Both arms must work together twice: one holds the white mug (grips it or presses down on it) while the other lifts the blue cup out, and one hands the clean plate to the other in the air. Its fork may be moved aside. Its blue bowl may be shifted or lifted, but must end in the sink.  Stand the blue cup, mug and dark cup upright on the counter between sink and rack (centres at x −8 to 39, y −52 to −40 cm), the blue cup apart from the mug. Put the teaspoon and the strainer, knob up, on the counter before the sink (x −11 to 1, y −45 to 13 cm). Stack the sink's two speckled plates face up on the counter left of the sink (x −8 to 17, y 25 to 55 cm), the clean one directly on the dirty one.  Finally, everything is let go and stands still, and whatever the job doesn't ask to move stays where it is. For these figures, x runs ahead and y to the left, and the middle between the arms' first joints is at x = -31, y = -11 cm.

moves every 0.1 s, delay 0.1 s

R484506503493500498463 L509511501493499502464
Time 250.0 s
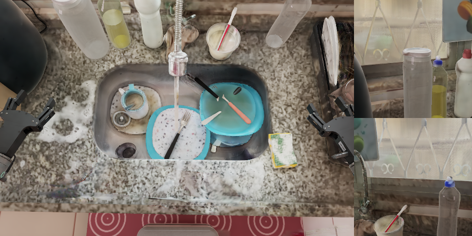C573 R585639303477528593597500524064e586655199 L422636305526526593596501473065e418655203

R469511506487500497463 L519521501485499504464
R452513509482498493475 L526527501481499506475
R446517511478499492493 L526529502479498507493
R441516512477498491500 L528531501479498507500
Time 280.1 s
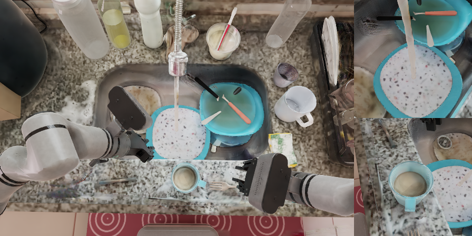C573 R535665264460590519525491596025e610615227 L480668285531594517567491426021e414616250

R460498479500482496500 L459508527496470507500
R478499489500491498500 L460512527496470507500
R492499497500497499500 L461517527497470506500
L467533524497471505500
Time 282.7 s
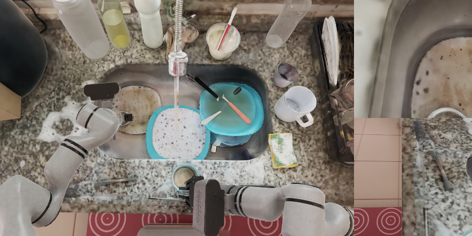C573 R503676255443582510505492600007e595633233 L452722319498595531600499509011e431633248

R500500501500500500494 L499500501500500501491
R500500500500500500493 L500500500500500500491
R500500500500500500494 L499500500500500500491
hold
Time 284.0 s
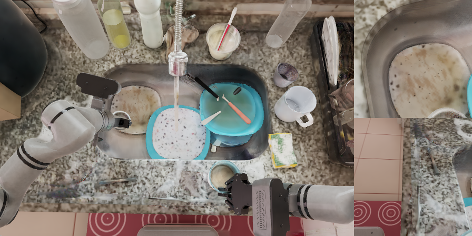C573 R530661255443581509502490599007e611622220 L458687306510595529595500469010e415623247

R567501497 L521464451500531500491e488493495
R567501496 L524476446500531500491e494500496
R567501496499501500493e506495474 L531490440499532500491
R566500496e505492482 L533498439500532500491
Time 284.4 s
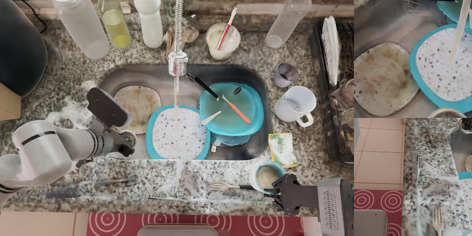C573 R561662254443581509501490600007e618619204 L470673282523595521567500426010e410620245

R565500496 L532505440500530500491
R566500497499500499493 L531509442499529500491
R558508498 L521521462499519500491
R550515499 L512531481500509499491
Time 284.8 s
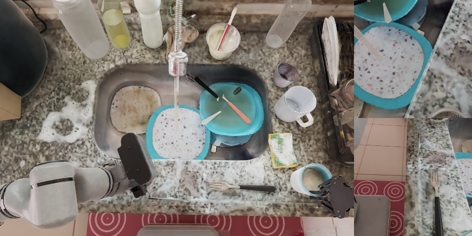C573 R584663253442581508501491600007e619616200 L480676263528595511537500407010e412623245

R528525499e501495500 L505528494
R509531500e499503497 L503521497
R502525501 L502510500
R500519500 L501503499
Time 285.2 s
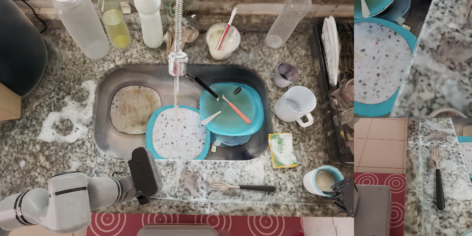C573 R593674253443582507501492600007e620615200 L482687259529595510533500405010e412629241

R500510500 L502499500500500500514
R500504500 L502499500500500500511
R501500501500500500518 L502499500500500500508
R500500500500500500517
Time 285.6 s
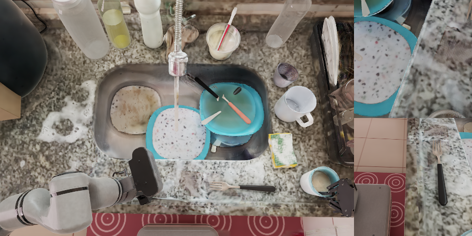C573 R593676253443582508501492600008e619617200 L482687259529595510533500406020e412630241

R500500500500500500514
hold
hold
hold
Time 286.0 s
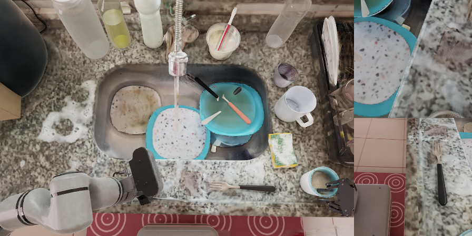C573 R593676253443582508501492600023e619617200 L482686259529595510533500406020e412629242

hold
R503482500 L499483501
R505465500 L499466502500501500500
R492461510498509499477 L486467523507507505506
R477467518494519499477 L473476541512512510506
R464485523493524500487 L464490553514512513505
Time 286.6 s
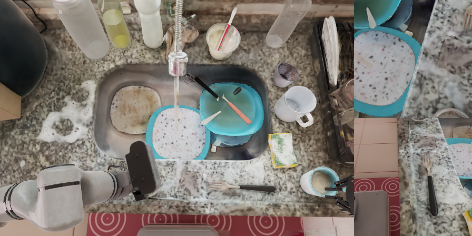C573 R591664255444582510513496599007e621612200 L479676265526596513526506404023e412622246

R458500526493527499500 L463500556515513514500
R455506527492527500500e499503502 L462507557515512514500
R456506527492527500500e499499512 L463509557515512513500
R456505529493527499500 L469525550512510511500
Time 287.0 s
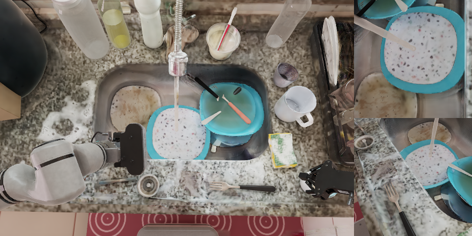C573 R574664265451584521552510585000e620613201 L465677287511595529502529404026e409617246

R455504529493526498500 L475540542509508508500
R454503529493526499500 L487554526505504504500e503532487
R454502530494525499500 L496560516e509537487
R453503530493525499500 L502552506
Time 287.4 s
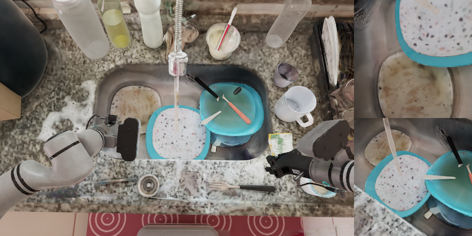C573 R556667276463589527583519552000e617611215 L456694303504592539489539409026e408623242

R452502530493525499500 L502539505
R452505528493525499500 L502519503
R452509527493526499500 L502506500
R455521522492526499500
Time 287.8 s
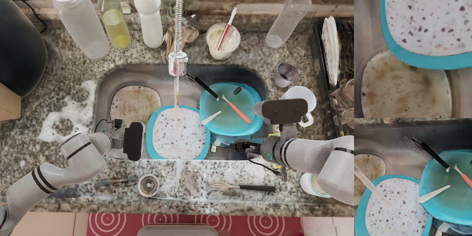C573 R539670288476593529597522510000e602610238 L456707304504592538490539408026e411630240

R457532518491526499500
R464546511491524500500
R468554506492523500500
R478548502493518500500e462529503
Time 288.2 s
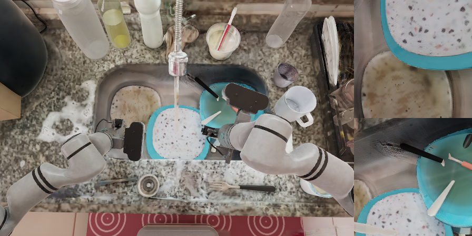C573 R525685295487596524593520469000e582615251 L456707304505592539490539408026e411631240

R481536501495512500500e470523500
R489518500498507500500
R493505498
hold
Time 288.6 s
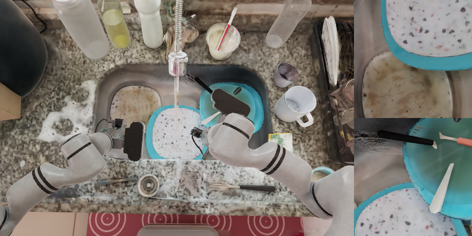C573 R519697295491598520587517454000e571623252 L456707304505592539490539409026e411631240

hold
hold
L504514498
L508529497
L509536498
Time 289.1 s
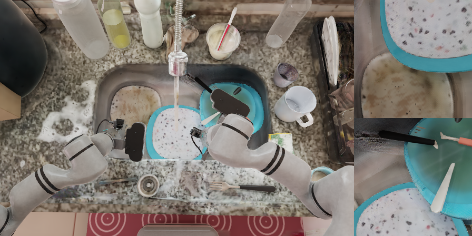C573 R519697295491597521587517454000e571623252 L457710304505592539490540409026e412632239

L508533502
L506525506
L504518508
L502509510
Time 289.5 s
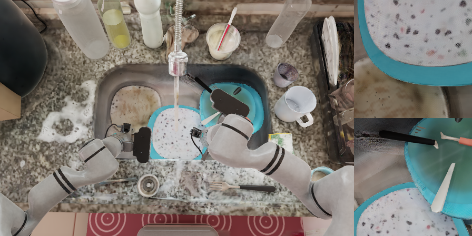C573 R519697295491597521587518454000e571623252 L460722306505592539490539408026e417637239

L502504510
L502500511500501500494
L502498512500502500494
L501493509502502501500
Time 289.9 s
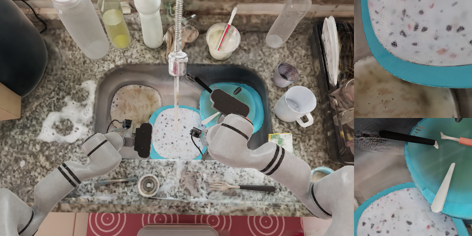C573 R519697295491597521587518454000e571623252 L460724309505592539488539409023e420637240

L500490507504500501500
L496485506507502505500
L491482505508504508500
L490478507510508510500
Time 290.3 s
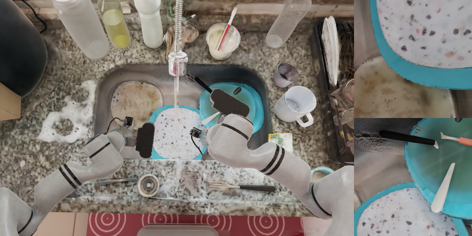C573 R519697295491597521587517454000e571623252 L460720311503590544485544411021e420636241

L488477509510510511500
L489484513508509509500
L489492516506508508500e497498500
L491496513504506507479
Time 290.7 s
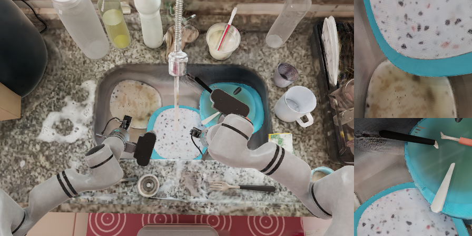C573 R519697295491597521587517454000e571623252 L458714313498585552467549419021e417635240

L494499507502505505479
L495499497499506507486
L492497491497507509487
L493497493498504506487
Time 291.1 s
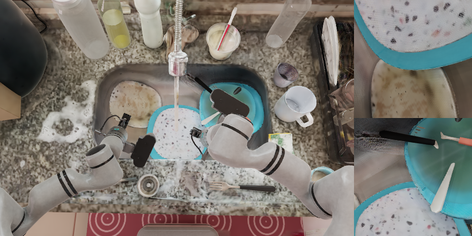C573 R519697295491597521587517454000e571623252 L456713314495584554455547424014e417634241

L495501496
L496502497
L496502497
L496502497
L496502497
L497502497
L497502497
L497502498
L498502498
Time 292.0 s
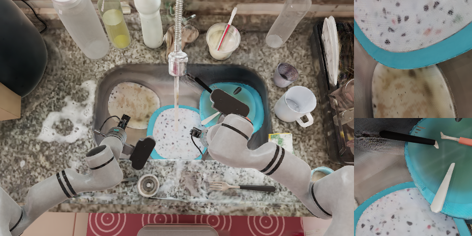C573 R519697295491597521587517454000e571623252 L455713313494584554452545424013e416633241

L498502498
L498502499
hold
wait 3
L495489498499504504490
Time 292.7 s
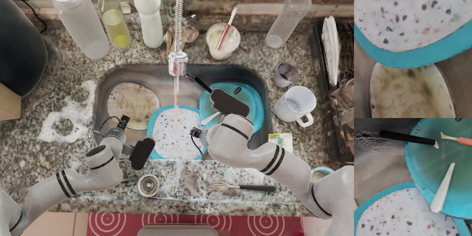C573 R519697295491597521587517454000e571623252 L454713313493584553452544424014e416633241

L491479495498507508490
L495472499500510506490
L503470505504513502490
L506465507506513499489
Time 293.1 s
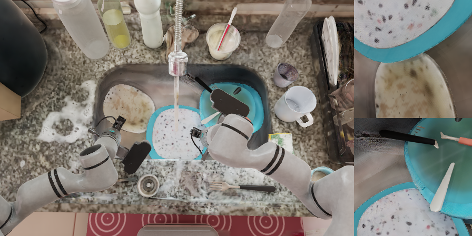C573 R519697295491597521587517454000e571623252 L451706310491585552441537429011e413628243

L506462507507512499491
L507448508509502497494
L509436509512493495500
L513432510514487492500
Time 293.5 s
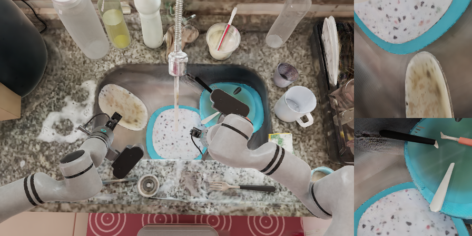C573 R519697295491597521587517454000e571623252 L452691311496581559437544436004e407621242

L513436509514484491500
L514451504512480489500
L516463501510477486498e534512515
L517470499509476485498e538512514
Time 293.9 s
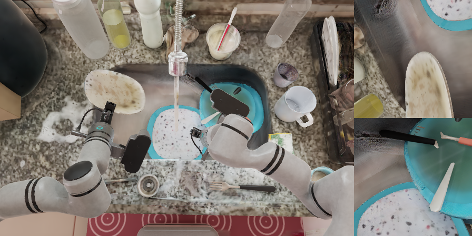C573 R519697295491597521587517454000e571623252 L453670311486572568464560429004e414620247

L517472498509476485498
L515476499507481488498
L514480501506486490498
L511487503505494494498e511492507
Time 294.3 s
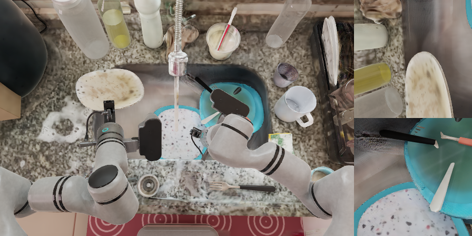C573 R519697295491597521587517454000e571623252 L456662309475570567499569428004e426623252

L509492504503500497498e502491504
L506493505503501499498
L506492506503501498498
L506493506503501498498
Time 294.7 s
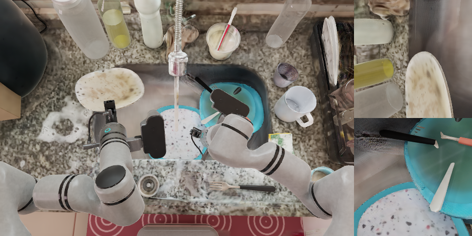C573 R519697295491597521587517454000e571623252 L456661309474569567504570429004e429621253

L506494505503501498498
L505495504
L504497502
L502498501
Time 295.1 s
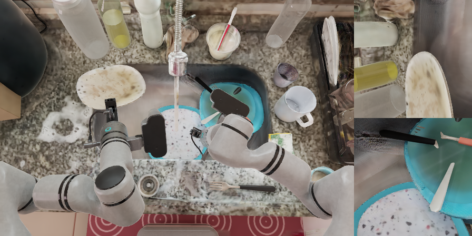C573 R519697295491597521587517454000e571623252 L458660310475568569504572430004e429621254

hold
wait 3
L493502492502492500498
L486504485504484500498
L481508476505478501498
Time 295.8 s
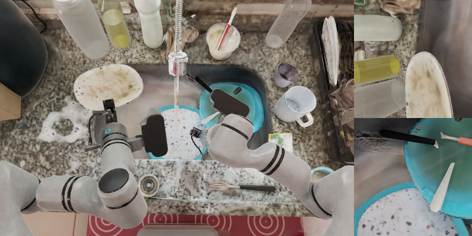C573 R519697295491597521587517454000e571623252 L456660308470567568511574433004e431620254

L477509471506473501498e522454518
L473505471506472503498
L472501473507472503498
L472506470507472503498
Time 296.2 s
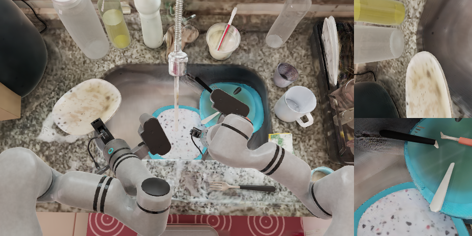C573 R519697295491597521587517454000e571623252 L446664296445561557536579450004e440610258

L471508468506471504498
L465510464506471505498
L459512461505472506498
L453516461503475508498
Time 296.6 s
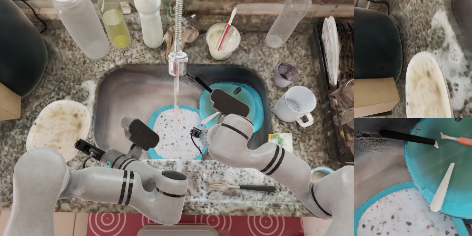C573 R519697295491597521587517454000e571623252 L433668283423553535548585478004e447609259

L450519462502478509498
L466527473500486506498
L482533484499493503498e503517495
L494528494e508511496
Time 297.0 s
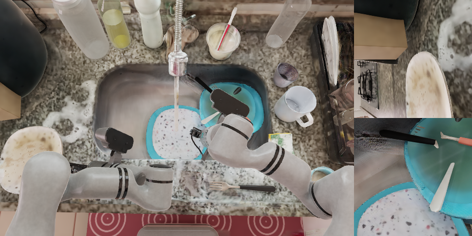C573 R519697295491597521587517454000e571623252 L417679271412545515544589494004e445616257

L498519496
L499509499
L499503498
L499500499499499501515
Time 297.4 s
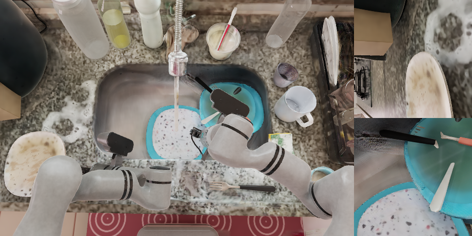C573 R519697295491597521587517454000e571623252 L417684270412545514544589493004e446619256

L499500499499499501515
L499500499500500500512
hold
hold
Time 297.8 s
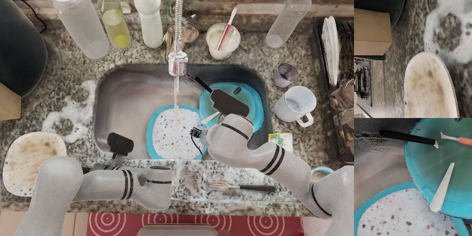C573 R519697295491597521587517454000e571623252 L417684270412545514544590493017e446619256

hold
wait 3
L511499498
L522499496
L526490501498505495513
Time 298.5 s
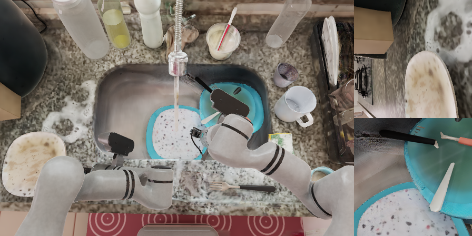C573 R519697295491597521587517454000e571623252 L419684270411544513544590494017e447618256

L522481507497510490513
L516471517496517486509
L515469521493523483500e467439510
L514477523492526486500e470442505
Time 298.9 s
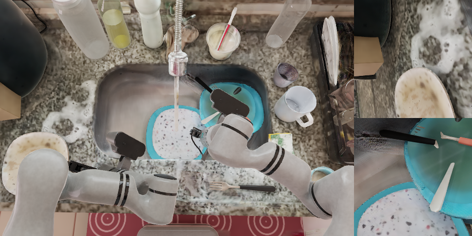C573 R519697295491597521587517454000e571623252 L429675274427562528556578473030e442607258

L516486523492528490500
L518496520491529492500
L518500520491530493500
L518502519491530493500
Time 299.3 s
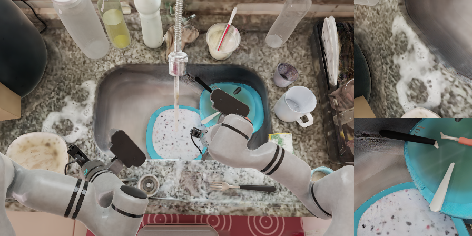C573 R519697295491597521587517454000e571623252 L435672281448573543547567443030e431592258

L518501519491529493500
L517501519492528494500
L517502518492528494500
L516503517492529494500
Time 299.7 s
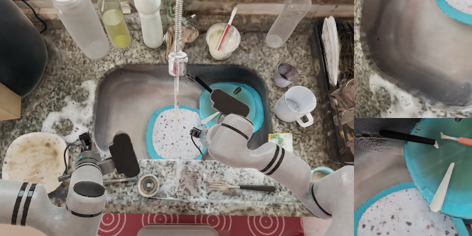C573 R519697295491597521587517454000e571623252 L443674288475584549519554418030e415584251

L515503517494529493500e461496472
R504515506502500500500 L514505515495529494500e466502474
R508530512505500500500 L513509512496528495500
R511540513505500500500 L514510511498529494500
